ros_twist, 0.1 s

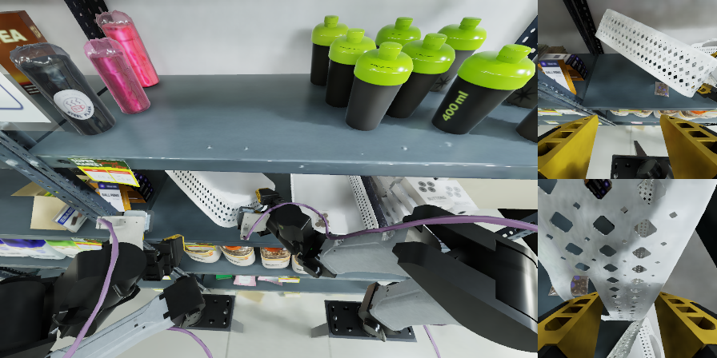R 261 74 143, 75 63 -20, 44 -25 86, 58. L 109 275 219, 83 4 -56, 2 -100 -3, 74. Camera -56 12 625, 65 5 -76, 5 -100 -2

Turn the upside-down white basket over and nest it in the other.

right_twist: {linear: {x: -0.016, y: 0.005, z: 0.010}, angular: {x: 0.58, y: 0.37, z: -0.24}}
right_gripper: {position: 0.018}
left_twist: {linear: {x: 0.112, y: -0.089, z: -0.111}, angular: {x: -0.49, y: -0.13, z: 0.59}}
left_gripper: {position: 0.042}
